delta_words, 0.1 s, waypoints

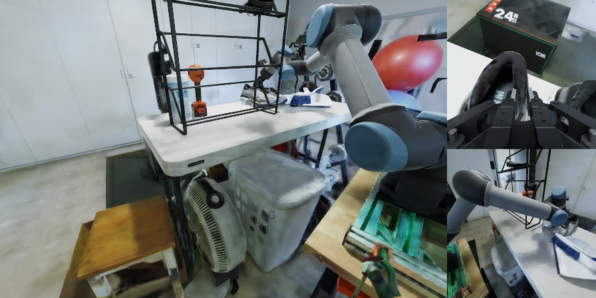R 203 155 1270, -49 72 49, 60 -14 79, 12. Camera 260, -1 43 90, 100 2 0

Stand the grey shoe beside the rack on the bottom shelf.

R right 88 up 78 near 114 tipnear 1 cw 5 tipright 4 close 12
